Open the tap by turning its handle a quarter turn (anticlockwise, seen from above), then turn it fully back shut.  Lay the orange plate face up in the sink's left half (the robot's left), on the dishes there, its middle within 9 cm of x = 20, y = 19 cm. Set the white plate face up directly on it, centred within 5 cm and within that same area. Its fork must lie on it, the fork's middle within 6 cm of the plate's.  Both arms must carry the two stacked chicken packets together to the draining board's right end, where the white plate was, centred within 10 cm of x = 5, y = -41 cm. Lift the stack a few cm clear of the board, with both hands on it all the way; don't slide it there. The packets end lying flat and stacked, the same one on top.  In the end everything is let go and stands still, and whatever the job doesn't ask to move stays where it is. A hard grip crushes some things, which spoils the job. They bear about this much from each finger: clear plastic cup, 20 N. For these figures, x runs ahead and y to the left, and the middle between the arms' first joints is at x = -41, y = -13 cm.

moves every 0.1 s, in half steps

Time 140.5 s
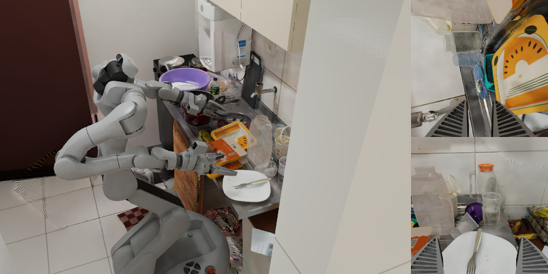C535 R529765580586534537538503408119e371723538 L526774705590543504457590510037e369713720

L450538495533516503500
L447542498533518505500e469476492
L445548503532520507500e464482488
L444548505530518506500
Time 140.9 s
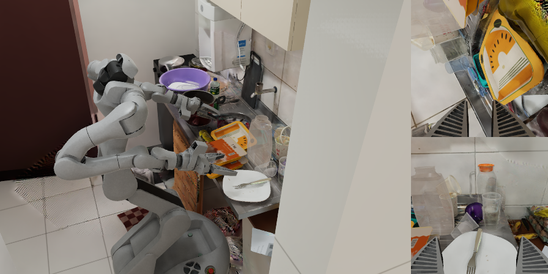C535 R529765580586534537538503408119e371723538 L518779705591542503460583539037e364708719

L444548505530516506500
L451542504526516504500
L462534502518512503500
L469528502514508503500e480500490
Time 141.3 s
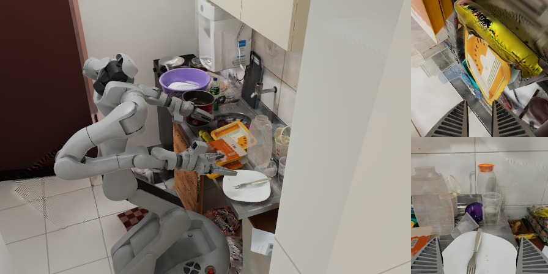C535 R529765580586534537538503408119e371723538 L510785706590543501464574556037e360704718

L476518505514508503500e480502490
L480516507512506503500
L481514503508506501500
L487510501504504500500
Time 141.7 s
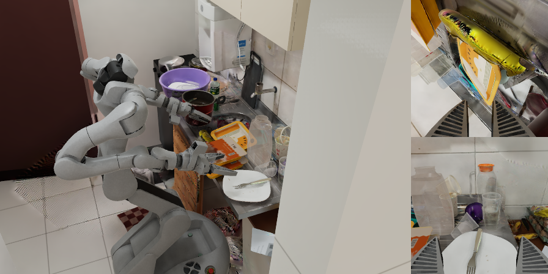C535 R529765580586534537538503408119e371723538 L507787707590543500467569564037e357704717

L488512502506502502500
L488510502506502502500
L490508504506502500500
L488508502506504500500
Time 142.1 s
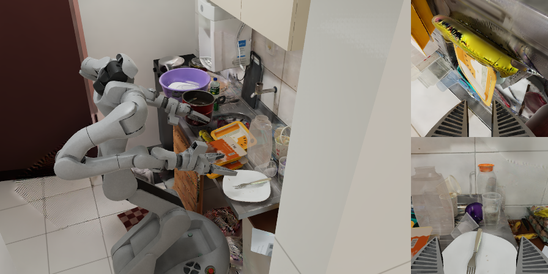C535 R529765580586534537538503408119e371723538 L505788707590544500468566568037e357703716

L490508503
L492506503504500502500
L495504502
hold
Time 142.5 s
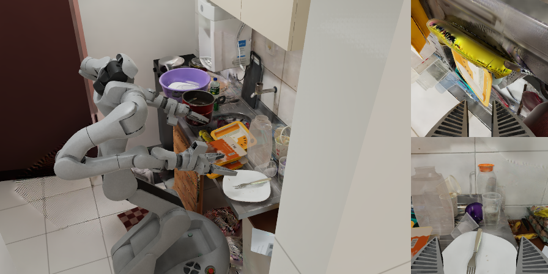C535 R529765580586534537538503408119e371723538 L504789708590544500468565569037e356703716

hold
hold
L504506502
L508512501
L515522506
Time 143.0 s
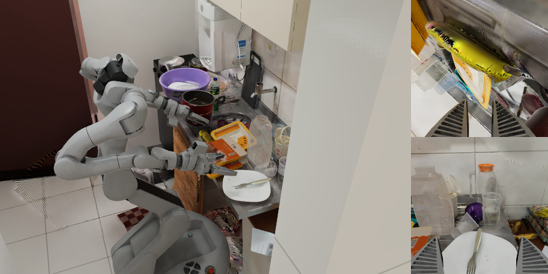C535 R529765580586534537538503408119e371723538 L504791707589545500467565569037e358704717

L520530508500502500500
L530530510
L536528512e525542502
L543518516e520546498
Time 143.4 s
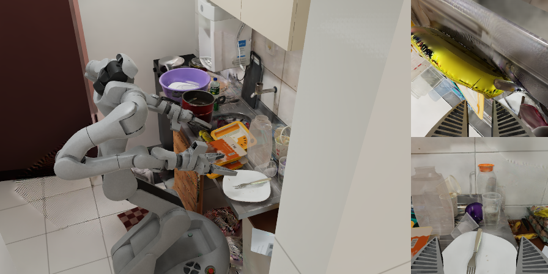C535 R529765580586534537538503408119e371723538 L509799707589546499468565569037e364710718

L545514512
L546510510
L546510510
L541508510
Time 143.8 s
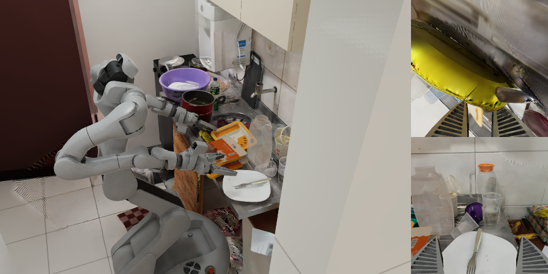C535 R529765580586534537538503408119e371723538 L516803708589545499468565569037e368717718

L536506508
L528506505
L524506505
L517508505
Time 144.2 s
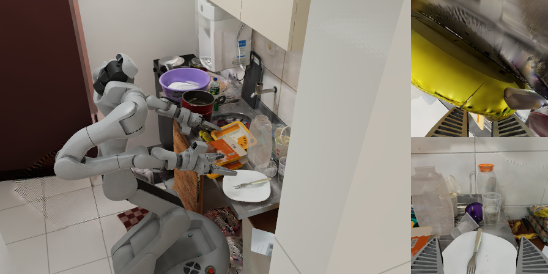C535 R529765580586534537538503408119e371723538 L522805708590544499468565569037e372722718

L514508503
L512506503
L510506502
L506506502
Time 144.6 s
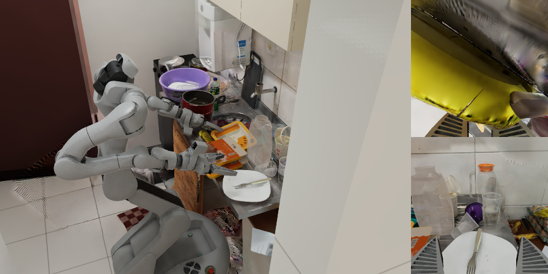C535 R529765580586534537538503408119e371723538 L524805708590544499468565569037e373724718

L506506502
L507508503
L506506502
L502504501
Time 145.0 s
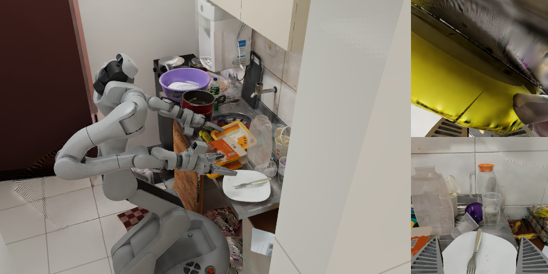C535 R529765580586534537538503408119e371723538 L525806709590544499468565569037e374725718

L499504502
L499504502499500502494
L499506502499500502494
L499504502500500500488
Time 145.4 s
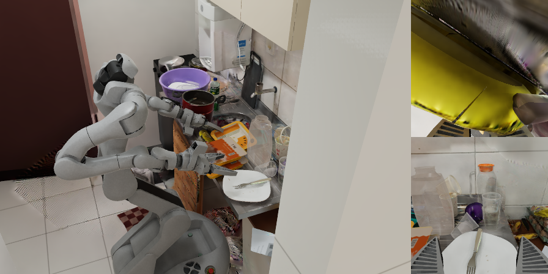C535 R529765580586534537538503408119e371723538 L525806709590545499468565569028e374725718

L499502502500500500488
L500502500500500500488
L500502500500500500490
L500500500500500500492
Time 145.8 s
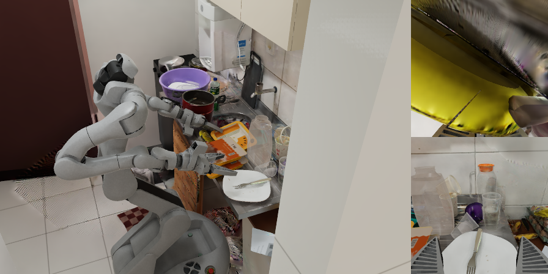C535 R529765580586534537538503408119e371723538 L525807709589545499468565569012e374725718

L500500500500500500493
L500500500500500500495
L500500500500500500495
L500500500500500500504
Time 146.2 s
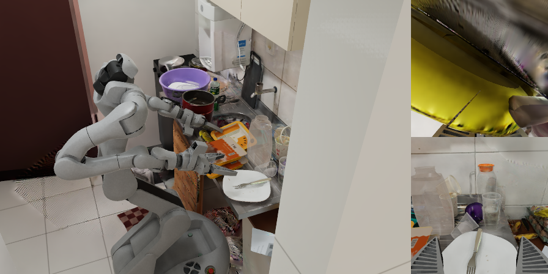C535 R529765580586534537538503408119e371723538 L525807709589545499468565569012e374725718

hold
hold
hold
L500494500500498500500
L498490499501496498500
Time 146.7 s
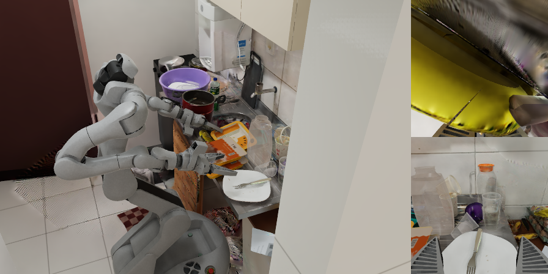C535 R529765580586534537538503408119e371723538 L525806709589545500467565569012e374725717

L498482499500488496500
L498476499498484495500
L499474502492480493500
L500476506490476492500
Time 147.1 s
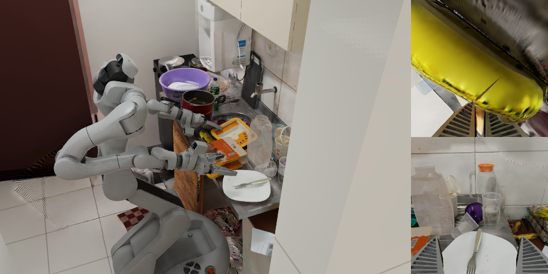C535 R529765580586534537538503408119e371723538 L524803710590542510461568563012e371729714

L500478506488474493500
L500480504484474491500
L500482506486476492500
L500484506488480493500
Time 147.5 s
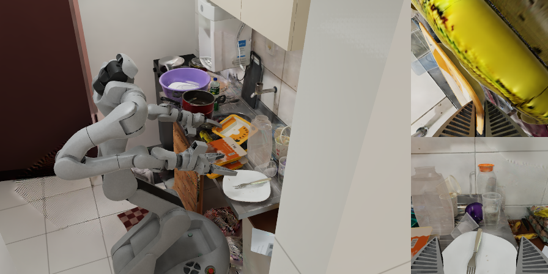C535 R529765580586534537538503408119e371723538 L524800712589540522454575548012e369736708

L501486503491486494500
L502490501495492496500
L504490502
L504492502
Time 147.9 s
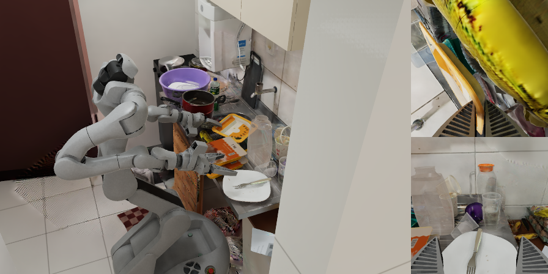C535 R529765580586534537538503408119e371723538 L523799713588539525453577544012e369739706

L503492499
L503494499
L502494501
L500496500
hold
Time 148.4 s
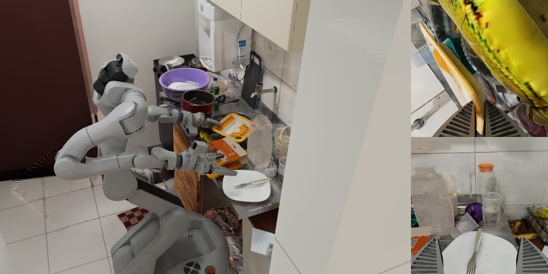C535 R529765580586534537538503408119e371723538 L524799713589539526454577544012e369739705

hold
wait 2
L498500504497496501500
L498500510497490501500
L494500519492482503500
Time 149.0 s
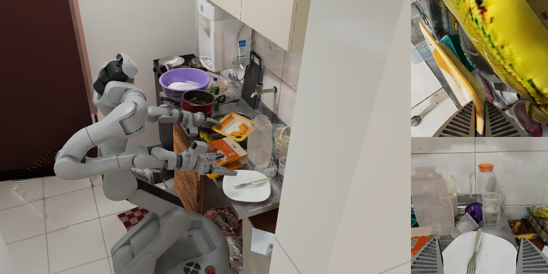C535 R529765580586534537538503408119e371723538 L523799714587540529451577540012e369740704

L493500523488476504500
L492498529485472505500
L491500533484468507500
L493502532482470508500
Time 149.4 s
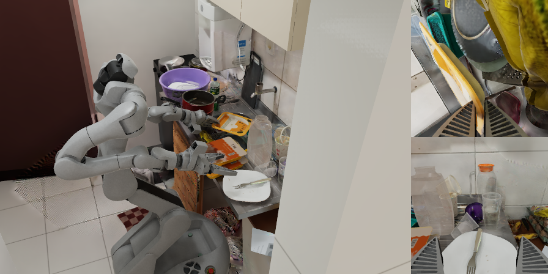C535 R529765580586534537538503408119e371723538 L520800721577548542440577521012e373746700

L498506525483476506500
L501504518485484505500
L501510513487488505500
L500510511490492504500
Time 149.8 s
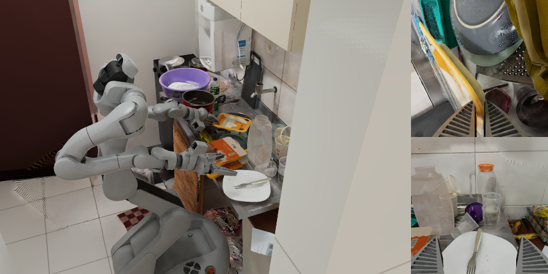C535 R529765580586534537538503408119e371723538 L519802725570555545435576507012e377750698

L501510509490494504500
L499514508491494505500
L500512506492494503500
L498512504492496503500
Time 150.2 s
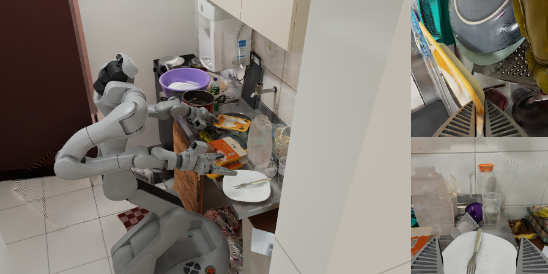C535 R529765580586534537538503408119e371723538 L519803726567559545434575500012e379750698

L498512506491496505500
L498512504494496504500
L502506501
L501506498
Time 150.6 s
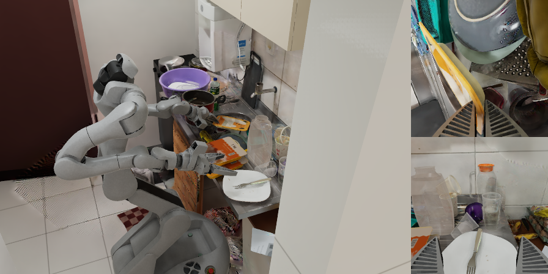C535 R529765580586534537538503408119e371723538 L519804727565562544433574496012e381751698

L500506500
L498506499
L498504499
L499504497
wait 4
L500504500
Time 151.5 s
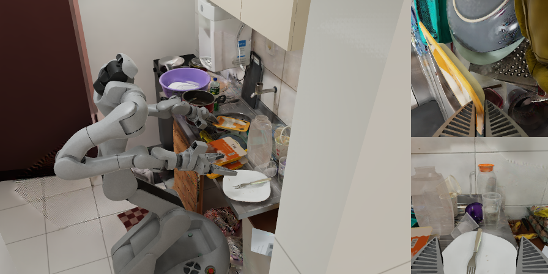C535 R529765580586534537538503408119e371723538 L519805727565562544432573496012e381751698

L500510500
L502506501
L500506500
L501508498
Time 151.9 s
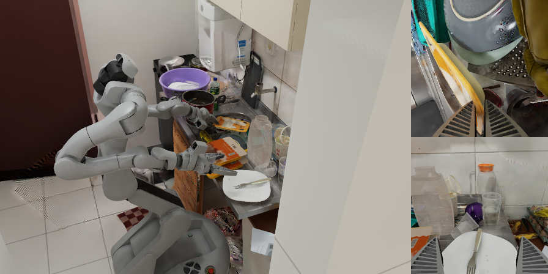C535 R529765580586534537538503408119e371723538 L519806727565562544432573496012e381751697

L501510498
L501512498
L500512500
L498510499
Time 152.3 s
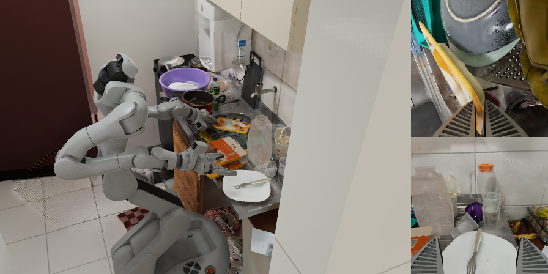C535 R529765580586534537538503408119e371723538 L519808727565562544432573496012e381751697

L499510497
L499512497
L498512499
L500500500
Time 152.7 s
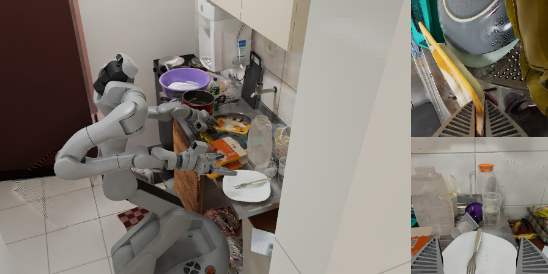C535 R529765580586534537538503408119e371723538 L519810728565562545432574496012e381752697

L500500500
hold
hold
hold
hold
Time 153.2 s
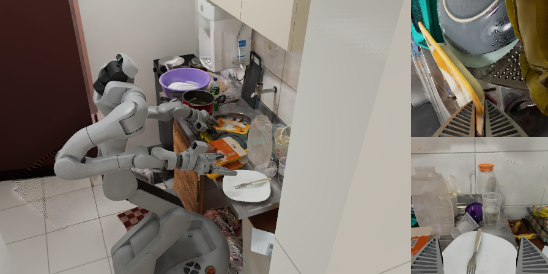C535 R529765580586534537538503408119e371723538 L519810728564562544432573496012e381752697

R499504497504500502486 L500500500500500500514
R499506497507502505486 L500500500500500500505
R499512493511504509479 L498498499500500500513
R497516490517504511486 L499498497500500500510
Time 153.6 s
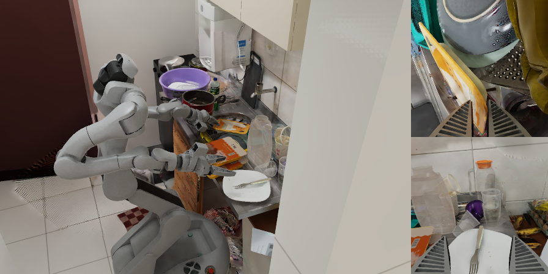C535 R528767579585536538537510408093e372724540 L519810728565562544432573496025e381751697

R497522486522506515479e510516502 L493496495500500500507
R496532483527508519486e514522497 L490496494
R496534483528508520479 L480492490
R496534483530508521486 L476486486
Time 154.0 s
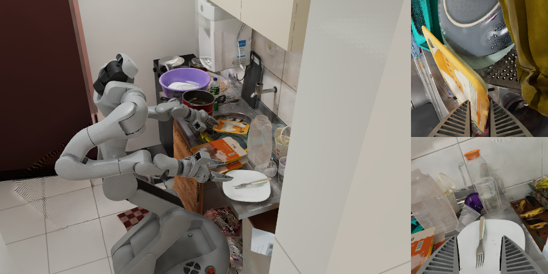C535 R527773576582540541529533410063e374728541 L517808725565562544432573496028e379751696

R496534483532508522479e522532494 L469482481
R496534483532508522486e524530479 L464476477
R496536483528508522479 L456470471500502496500
R496534483528508522486 L450466464498506495500
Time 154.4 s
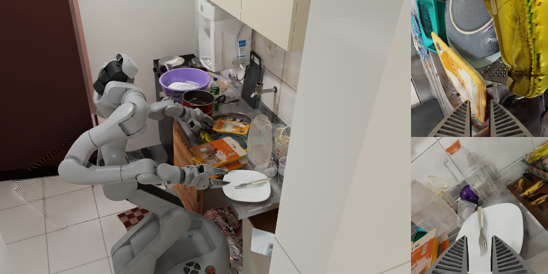C535 R525779573578543546517556419033e378734540 L510802720567561543434575497028e371749695

R500520489518504514494e516514476 L461482473497506497500
R499518491515504511500e509504467 L461484469496508494500
R496522488517504511500 L451476461493510491500
R496526483518506514500 L445480454492512493500
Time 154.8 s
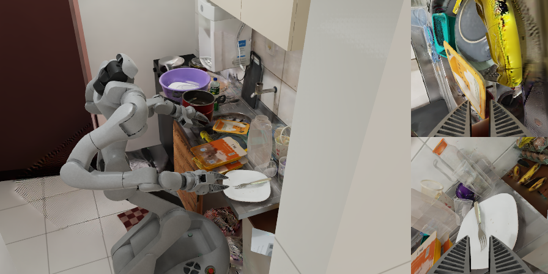C535 R525784571576543549508568427029e381737536 L502796715573558537439579498028e358740695

R498522488518506514494 L442482452492514493500
R498522488518504514494e516512476 L441482450491516490500
R498522488520504515500e517508470 L436486444489516489500
R500518489511502509500 L453498457493512495500
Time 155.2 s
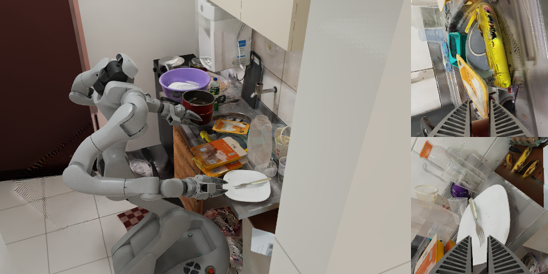C535 R524788569573544553499578437024e384739533 L493790707581552527446584499028e342725694

R499516491511502509500 L452498459493512497500
R497516490518504514500 L449480455491514490500
R496522488518506514500 L441484448490516492500
R499516491511504509500 L455500462493510497500
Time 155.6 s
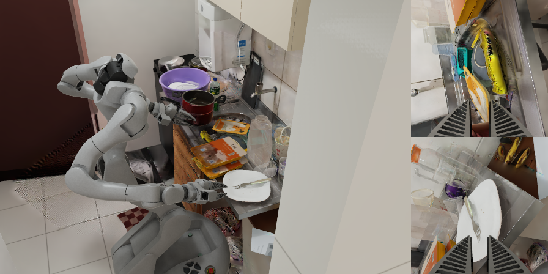C535 R523791567571544555490584446024e387741531 L485786699586547517452588500028e333711691

R499516491513504510493 L463500470493508497500
R499518491517504511493 L469490476494508493500
R498518488515504511500 L467496476495506496500
R499512491511502509500 L473502482496504498500
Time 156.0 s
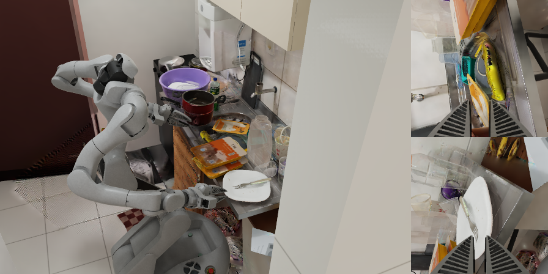C535 R523795565569543558483588456017e389742530 L480783694589544511456590499028e329703689

R499514491513502510500 L481502488
R499516491513504510500 L486502492498502499500
R499514491511504509500 L491498494
R500510494510502506500 L493502497
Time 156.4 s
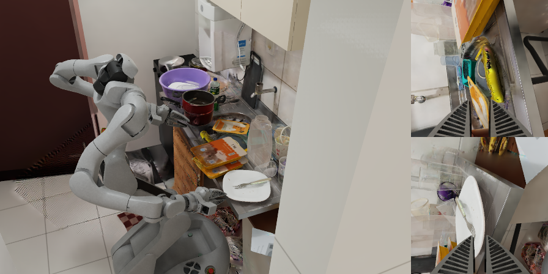C535 R522798564568542560476590465017e391744528 L477783693590543509457590499028e327701688

R502506496505500504500 L494502500
R502504496505500504500
R500506494507502505500
R501508492509502506500
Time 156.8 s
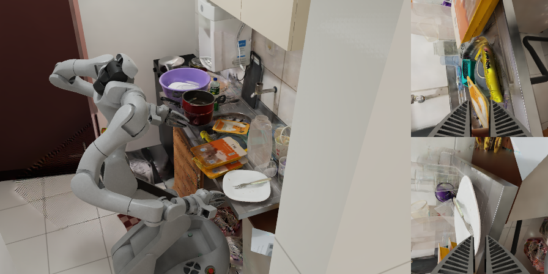C535 R522799563567541562472591469017e393744526 L477783693590543509457590499028e327700688

R502504496507502505500
R502502496
R501502498504500502500
hold
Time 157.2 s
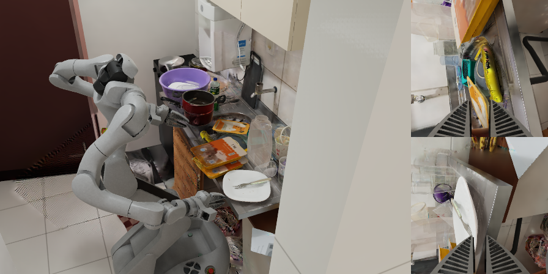C535 R522801562566541562470591472017e394744526 L477783693590543509457590499028e327700688

R502496501
R504494502
R502494501
R502496501
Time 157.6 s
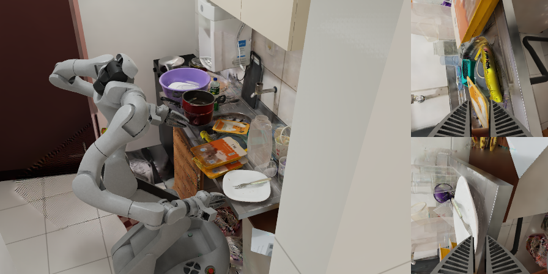C535 R522800563566541563470591472017e394745525 L477783693590543509457590499028e327700688

hold
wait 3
R505502504
R510504508
R517508518
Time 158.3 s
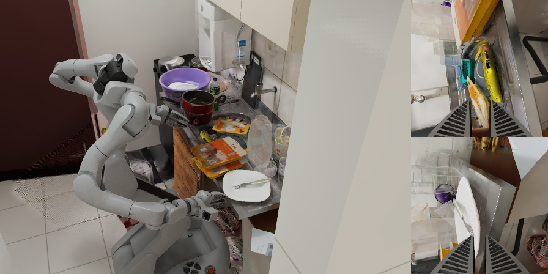C535 R523800563566540563470592473017e395746526 L477783693590543509457590499028e327700688

R522512526
R525512528
R524514525
R520514521497498501500
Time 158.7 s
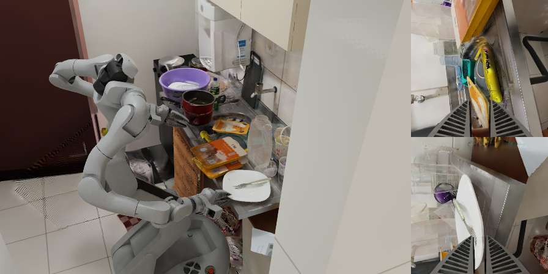C535 R528801568566540563470592473017e398748527 L477783693590543509457590499028e327700688

R512512513
R509510510
R508510512
R508510512
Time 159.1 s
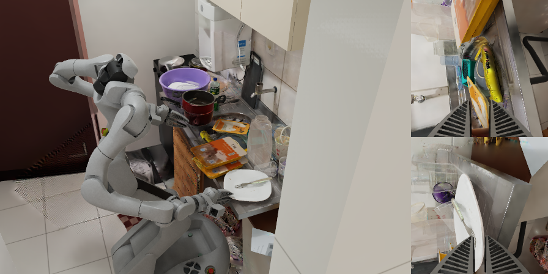C535 R530802570566540563471591472017e400750528 L477783693590543509457590499028e327700688

R506510511
R507510509
R507510509
R507510509
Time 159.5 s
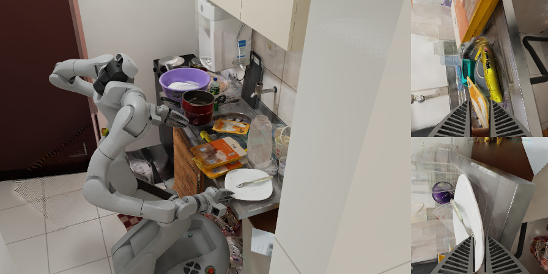C535 R532803572566540563471591472017e401751528 L477783693590543509457590499028e327700688

R503510508
R500508504
R498506504
R498506504497500501483
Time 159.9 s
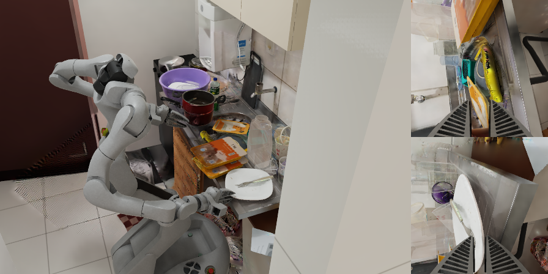C535 R532803572566541563471591472011e402751529 L477783693590543509457590499028e327700688

R498506504499500502483
R498506504500500500495
R499506502499500502495
R499504502499500502495
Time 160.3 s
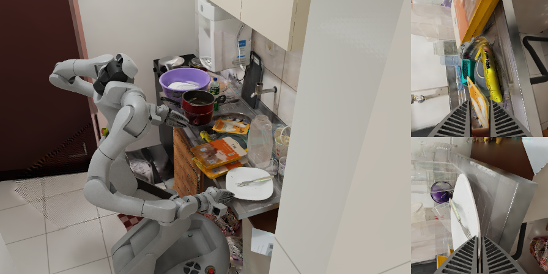C535 R532804572566541563470591472005e402751529 L477783693590543509457590499028e327700688

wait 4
R499500497
R499500493
R497498486
R496498477
